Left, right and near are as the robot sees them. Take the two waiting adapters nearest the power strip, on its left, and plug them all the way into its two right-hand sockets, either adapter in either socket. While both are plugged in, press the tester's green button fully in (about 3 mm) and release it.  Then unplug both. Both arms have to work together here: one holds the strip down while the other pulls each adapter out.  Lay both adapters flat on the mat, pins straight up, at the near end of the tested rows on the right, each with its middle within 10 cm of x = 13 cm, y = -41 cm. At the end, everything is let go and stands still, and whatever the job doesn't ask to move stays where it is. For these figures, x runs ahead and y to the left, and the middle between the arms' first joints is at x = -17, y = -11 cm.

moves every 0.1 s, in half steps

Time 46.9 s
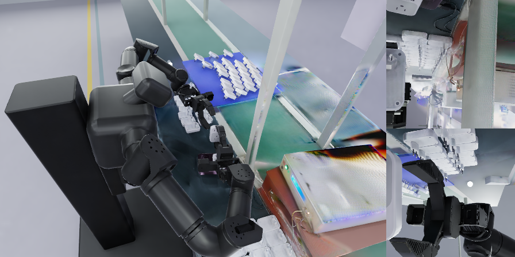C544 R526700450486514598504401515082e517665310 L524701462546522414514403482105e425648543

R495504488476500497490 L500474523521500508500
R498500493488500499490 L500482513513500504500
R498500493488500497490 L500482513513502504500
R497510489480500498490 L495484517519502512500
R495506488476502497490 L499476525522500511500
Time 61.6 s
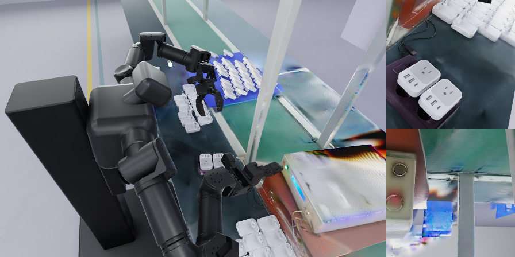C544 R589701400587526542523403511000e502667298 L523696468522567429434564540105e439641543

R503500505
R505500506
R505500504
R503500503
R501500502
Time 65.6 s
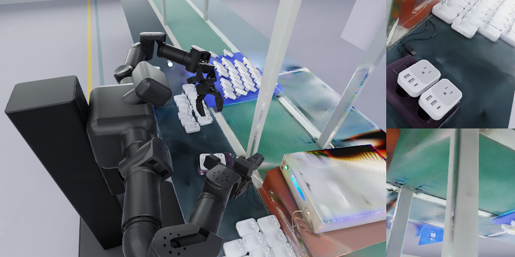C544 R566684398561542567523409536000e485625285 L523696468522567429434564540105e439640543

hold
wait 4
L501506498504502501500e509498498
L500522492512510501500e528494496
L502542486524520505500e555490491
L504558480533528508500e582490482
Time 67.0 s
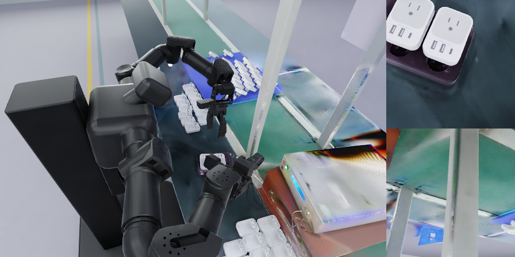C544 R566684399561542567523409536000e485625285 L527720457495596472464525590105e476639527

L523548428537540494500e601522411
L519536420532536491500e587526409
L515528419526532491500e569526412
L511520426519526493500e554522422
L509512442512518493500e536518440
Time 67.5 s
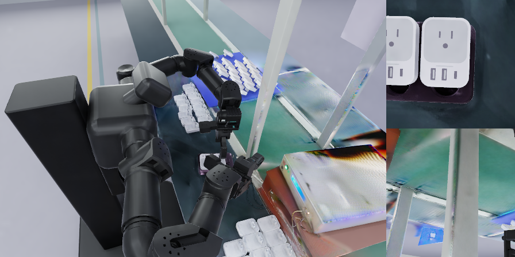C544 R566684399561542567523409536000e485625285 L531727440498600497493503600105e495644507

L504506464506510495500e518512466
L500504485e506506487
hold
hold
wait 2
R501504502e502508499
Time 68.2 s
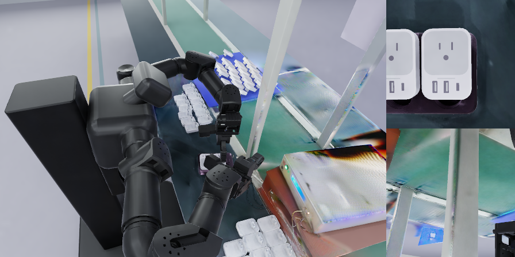C544 R566684399561542567523409536000e485625285 L532728435500600500497500600105e497645503

R504514514503494503500e513530500
R507532533506486508500e527558502
R506548552507478512500e543580509
R496564572504468514500e560592522
R481582588499460512500e576590539
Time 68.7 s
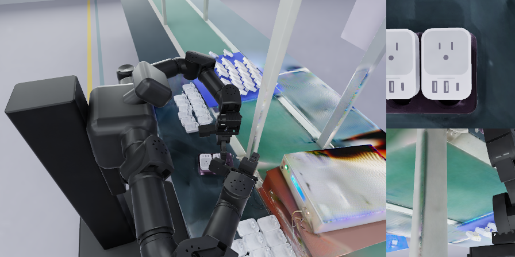C544 R564697411542545579524411538000e495641288 L532728435500600500497500600105e497645503

R461594599491452510500e589582557
R443606596481446507500e595564574
R437608580474444503500e594542584
R443602554471446498500e587522586
R454590530470452495500e573506580
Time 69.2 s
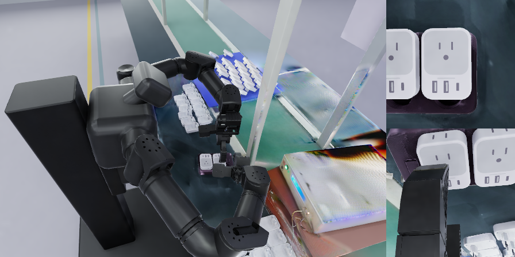C544 R548723430500563578503422563000e517654306 L532728435500600500497500600105e497645503

R472570511473464494500e554496564
R487540502483478495500e532494541
R496516499492492498500e512496516
R501506498
hold
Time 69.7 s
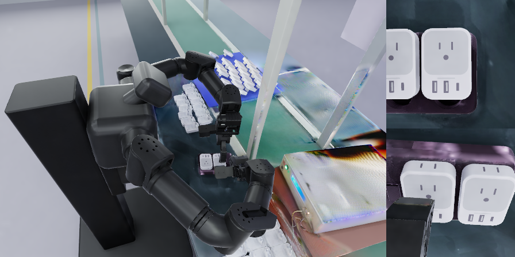C544 R546731431491571570492429570000e523654314 L532728435500600500497500600105e497645503

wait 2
R498508499 L501510498
R498512499 L502520499500498500500
R496514499 L501524498
R496514499 L499522498
R496514499 L499518496500498500500
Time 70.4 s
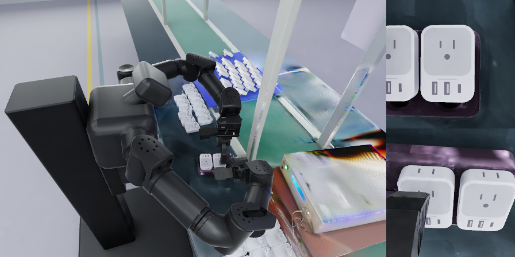C544 R545733431492571570491429570000e524654314 L532732435500600500496500600105e497647502

R496514499 L499518496
R496512499 L499516498
R498508499 L499510498
R498508499 L499508498
R498508501 L499510498
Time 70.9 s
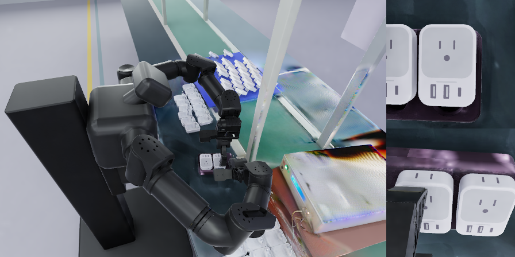C544 R545735431492571570491429570000e524655314 L533735435500600500495500600105e497649502

R496510501 L499512498
R498508499 L499512498
R498508499 L499510498e499518498
R498508499 L499510498e499518498
R496508499 L497508497
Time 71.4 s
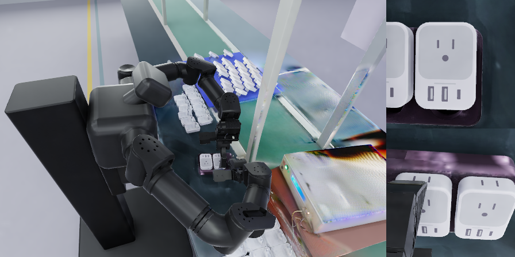C544 R545736431492571570491429570000e524656315 L532738435500600500495500600105e497652501

R498506499
R498506499 L499502498
R498506499 L499504498
R498508499 L499506498
R500508500 L499506498
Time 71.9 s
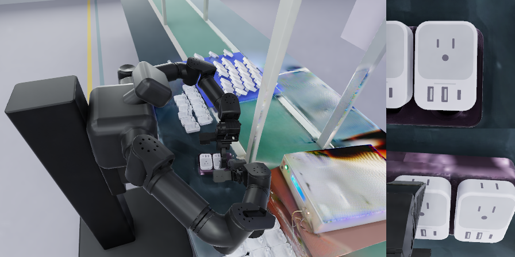C544 R544737431492571570491429570000e524656315 L533739435500600500494500600105e497652501

R500508500 L499506498
R498506499 L499506498
R498506499 L499504498
R498506499 L499504498
R498506499 L499506498
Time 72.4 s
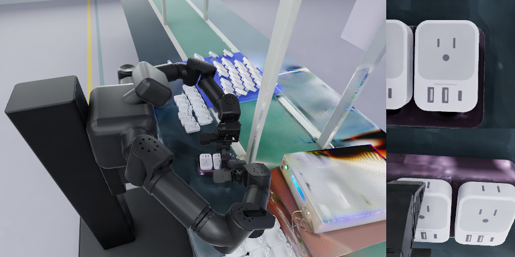C544 R545738431492571570492429570000e524657315 L533740435501600500494500600105e497653501

R498506499 L497506497e499514498
R498508499 L497506497e498516499
R498508499 L497504497
R498508499
R499506498
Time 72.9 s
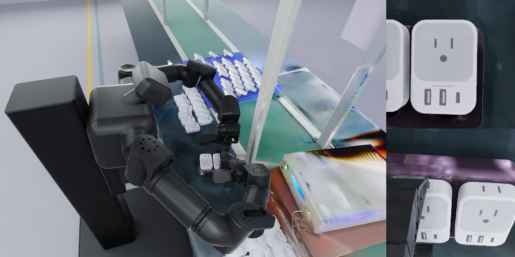C544 R545738431492570570492429570000e524657315 L532742435500600500495500600105e497655501

R499506498
R499506498
R499506498
R497506497
R497506497
R499506498
R499506498
R497506497 L500500500500500500465
R499506498 L500500500500500500465
R499506498 L500500500500500500470
R497506497 L500500500500500500486
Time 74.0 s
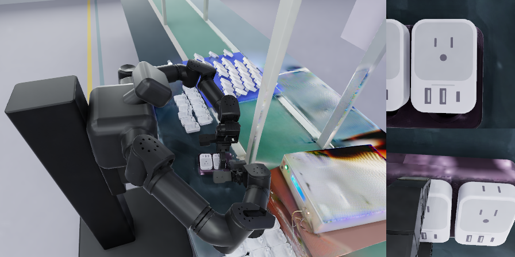C544 R545738431492570570492429570000e524657315 L532741435500600500495500600082e497655501

R497506497 L500500500500500500489
R499506498 L500500500500500500489
R499506498 L500500500500500500489
R499506498 L500496500
R499506498 L500490500
R499506498 L500480500
R499506498 L500470500
R499506498 L501474498
R499506498 L502476499
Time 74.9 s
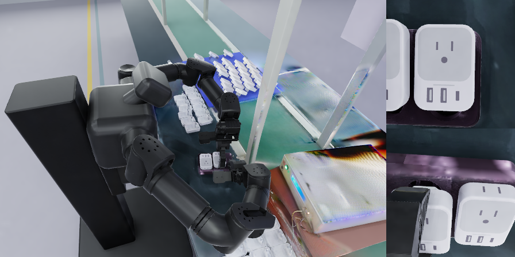C544 R545738431491570571492429570000e524657315 L532737435500600500495500600082e497653502

R499506498 L502472501
R499506498 L504466499
R499506498 L504466501
R501490484506502502500 L502464499488498499490
R503474470513502504500 L503462497473494498490
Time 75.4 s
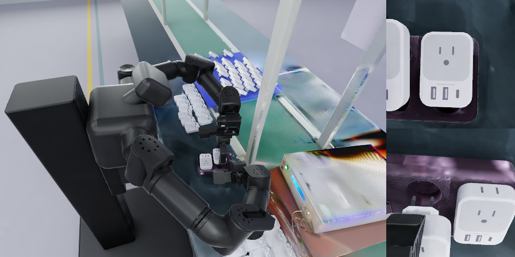C544 R544737429491568573492427568000e523656314 L532730434500600494494506600082e495651505

R504464464517502507500 L504464495467494499490
R505462468517504505500 L500470492465494498490
R503460470515504504540 L496474491465494498490
R498460470515502504540 L496474491465494498490
R498458477517502505533 L497472489463494498490
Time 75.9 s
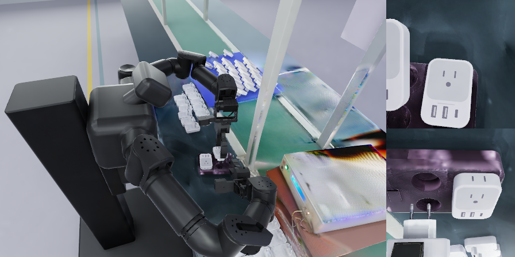C544 R544727422489556582498417556031e517654306 L532722432503592462489538592082e486653518

R497460476517504505515 L496474491463494498490
R494460477517504505505 L497474489465494498490
R490460478517502505500 L498474487465494498490
R489460480517502505500 L497474489465494498490
R491460481515502506500 L497474489465494498490
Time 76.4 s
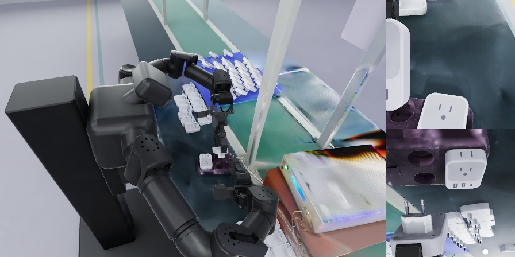C544 R542718417489542590503410543040e512652300 L532715429508575434485566574082e476657526

R489460482515502506500 L498474487465494498490
R490456485517504505500 L498474487465494500490
R488458484517502505500 L497474489465492500490
R488460484517502505500 L498474491465492498490
R492460485517502505500 L495474488465494498490
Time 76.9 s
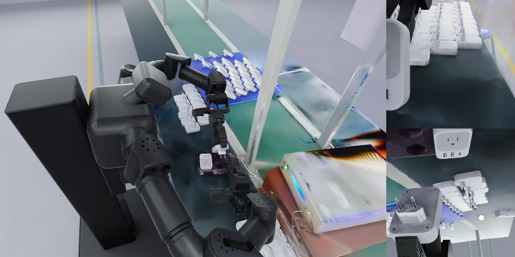C544 R539707413489527596509404528040e508650296 L531708425514549414483587547082e468663530

R489462486517502505500 L498474487465494500490
R491462487517502505500 L499476489465494500490
R491462487515502506500 L498476491465494498490
R493462488515502504500 L496476491465492498490
R493460488517504505500 L497474489465492500490
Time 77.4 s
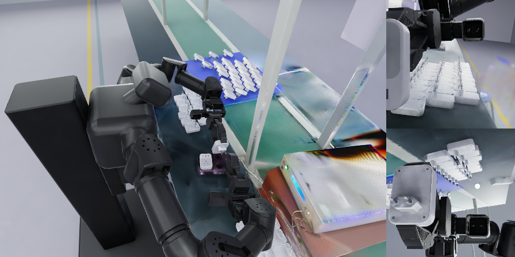C544 R537698410490513599513402515040e505649294 L531701422519522404483597518082e463669531

R495464488517502505500 L497474489465494500490
R498464487517502505500 L498474491465494498490
R500478492510502503500 L500488494479496500490
R499492496
R500496500
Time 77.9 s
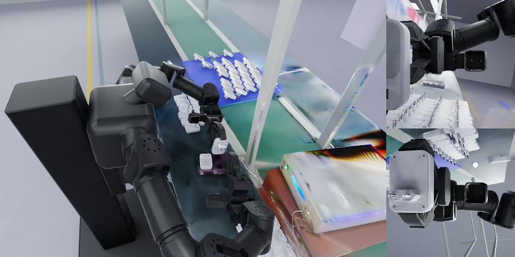C544 R536692408491503600517401504040e504649293 L530697420523500403483598496082e460674529

L500496500
R500496500
R500496500
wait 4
R495498509
R490498520
R486500525
R484500527
R483500528
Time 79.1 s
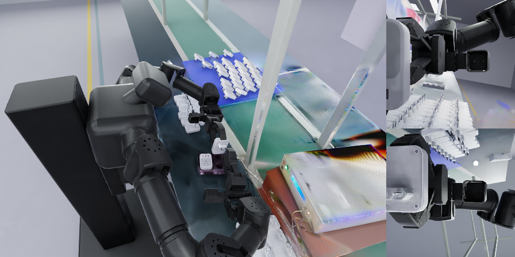C544 R534692413492502600516401504040e504649293 L530696420523500403483598496082e460674529

R484500527
R482500526
R482500526
R484500527
R488502521
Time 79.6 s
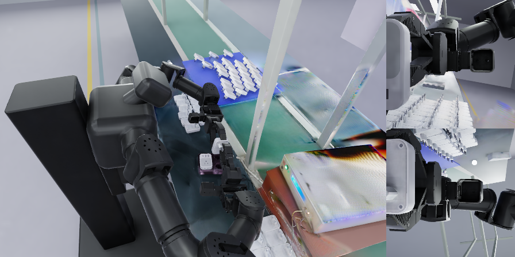C544 R531691419491502600516401504040e505650294 L530696420523500403483598496082e460674529

R489502516
R493502508499498502461
R495502503500498500461
R498502501500498500471
R499500502500500500487
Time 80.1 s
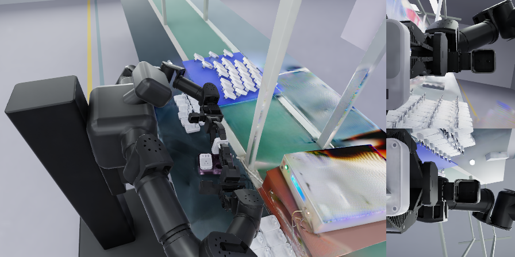C544 R530691421491502600517401504014e505650295 L530696420523500403483598496082e460674529

R499500502500500500487
R500500500500500500487
R500500500 L502500501500500500524
L502500501500500500524
L502502501502500499520
L500502500502500499509
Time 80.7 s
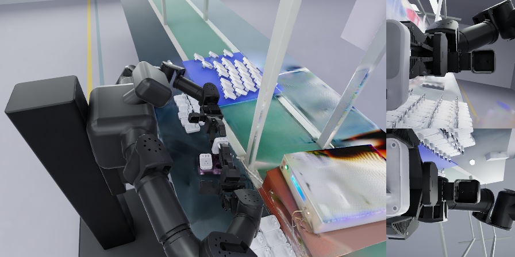C544 R530691421491502600517401504014e505650295 L530696420523500403483598496104e460674529

hold
hold
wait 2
R501502488496500499490 L498504506504500501500
R503504476494500498490 L495506509508502500500
R506502471494500498490 L495506511510502501500
